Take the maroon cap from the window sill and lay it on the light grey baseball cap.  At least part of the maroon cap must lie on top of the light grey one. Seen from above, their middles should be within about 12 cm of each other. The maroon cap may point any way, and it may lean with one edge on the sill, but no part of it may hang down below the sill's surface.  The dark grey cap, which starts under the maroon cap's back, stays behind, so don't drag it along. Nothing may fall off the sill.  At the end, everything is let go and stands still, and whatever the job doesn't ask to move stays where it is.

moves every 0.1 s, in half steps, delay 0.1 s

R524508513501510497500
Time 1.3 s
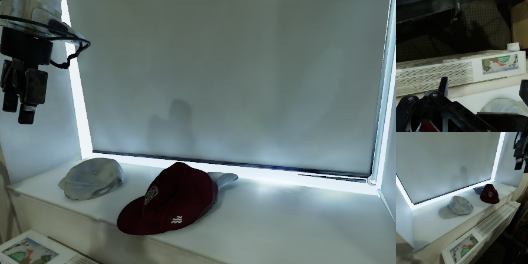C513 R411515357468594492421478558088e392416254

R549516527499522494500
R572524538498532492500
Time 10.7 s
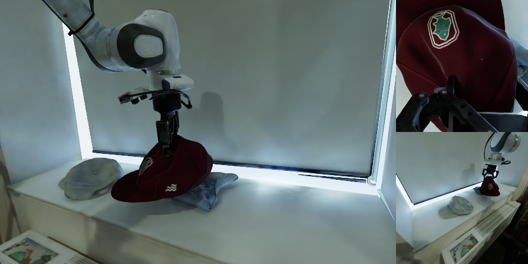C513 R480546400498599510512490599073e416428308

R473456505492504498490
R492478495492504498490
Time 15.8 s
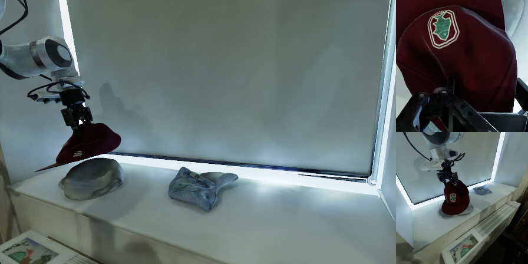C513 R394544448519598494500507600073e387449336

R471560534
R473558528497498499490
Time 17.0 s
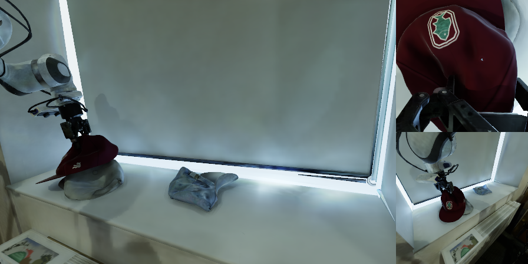C513 R388556452521597492500509600073e385460342

R492524510
R493522511
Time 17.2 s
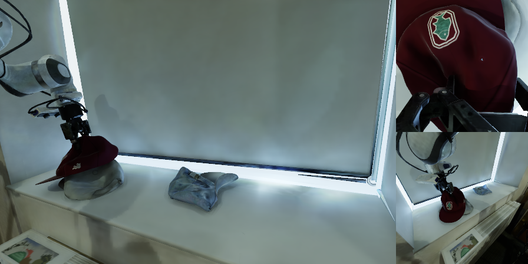C513 R388556452521597492500509600073e384461342

R495520510
R494522509
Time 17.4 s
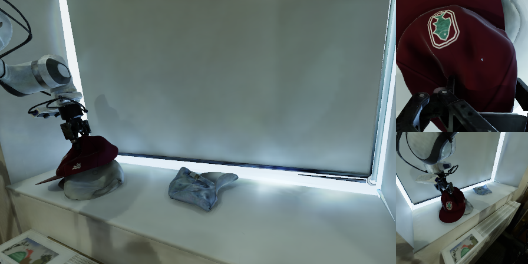C513 R388556452521597492500509600073e384461342

R494520509
R495516508
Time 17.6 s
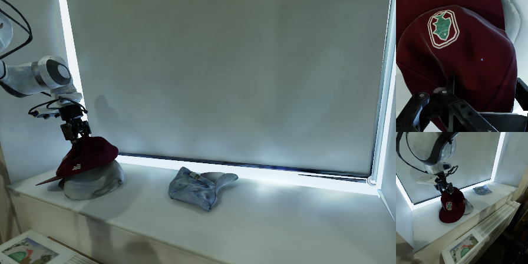C513 R388557453521597492500509600073e384461343

R497508507
R500502504
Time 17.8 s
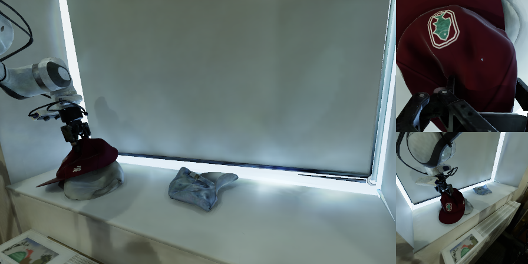C513 R387559453521597492499508600073e384462343

hold
R500496500
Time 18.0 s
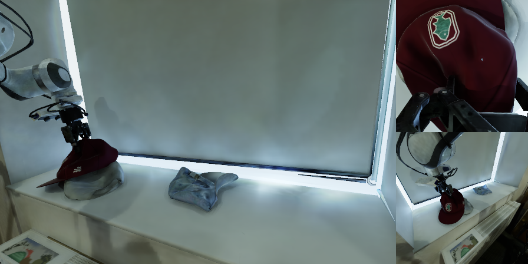C513 R387559454521598492499508600073e384463343

hold
hold
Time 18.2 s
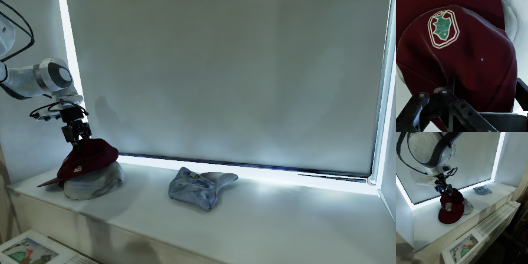C513 R388559454520598493499508600073e385463343

R498500497
R498500497
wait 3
R500500496498500501515
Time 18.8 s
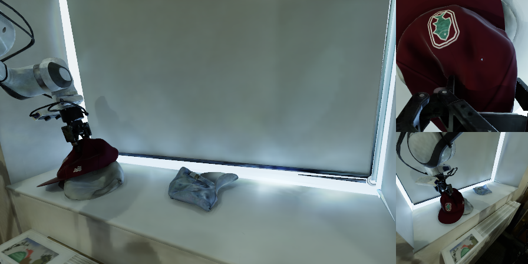C513 R387559454520598493499508600073e385463343

R500500496498500501515
R500500496498500501515
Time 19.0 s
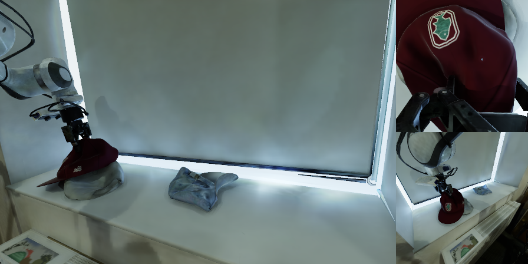C513 R387559454520598493499508600076e385463343

R500500496498500501508
hold
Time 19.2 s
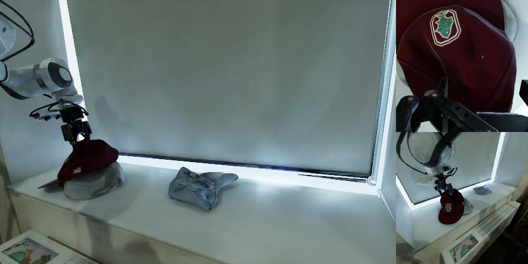C513 R387559454520598493499508600088e385463343

hold
hold
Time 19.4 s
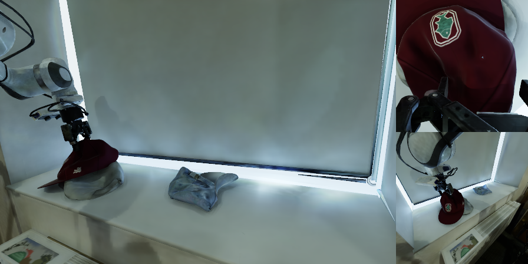C513 R387559454520598493500508600088e385463343

hold
hold
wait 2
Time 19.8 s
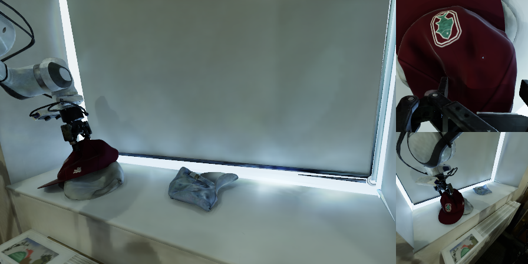C513 R387559454519598492500508600088e385463343

R496474500
R492448502
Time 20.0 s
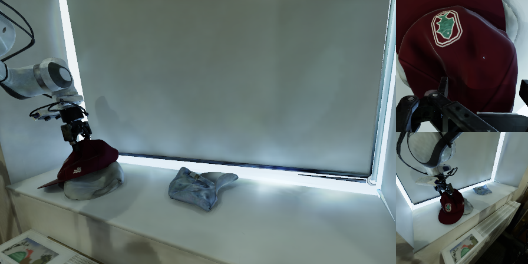C513 R387559454519598492500508600088e385463343

R487404498
R483368492
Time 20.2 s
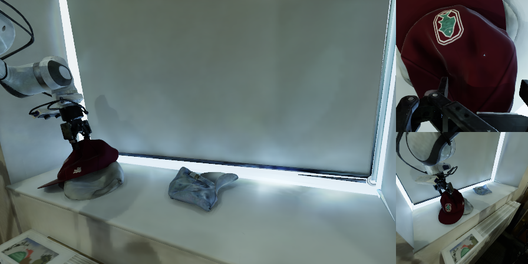C513 R387556453519598491500509600088e385462343

R484358474
R487362459
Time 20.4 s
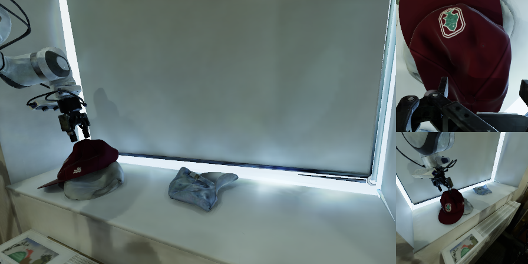C513 R387547453519598492500509600088e385459341

R492410463
R496456470
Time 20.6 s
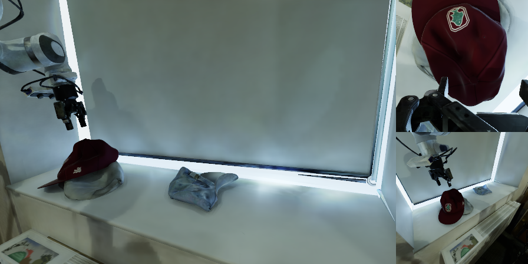C513 R386536452519598492499508600088e385454339

R498492478
R499510487
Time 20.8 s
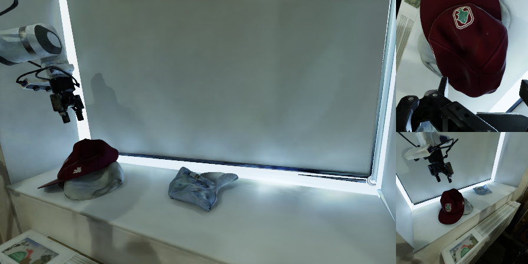C513 R385531450519598492499508600088e385451337

R499512491
R497506495
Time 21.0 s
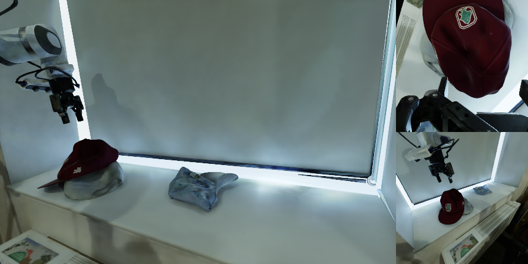C513 R386533449519598491499509600088e385450336

hold
R498496501
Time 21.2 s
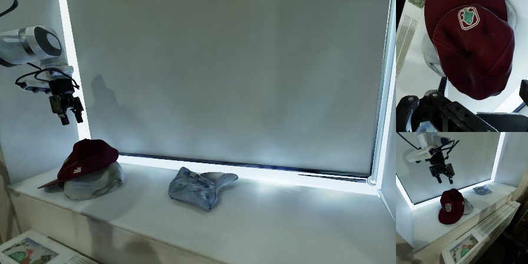C513 R385533448519598491499510600088e385450336

R502494503
R504496502
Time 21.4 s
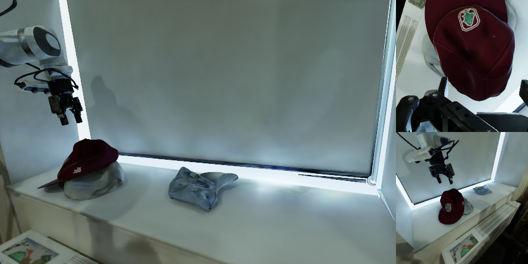C513 R385533448519598491499509600088e384450336

R504498502
hold
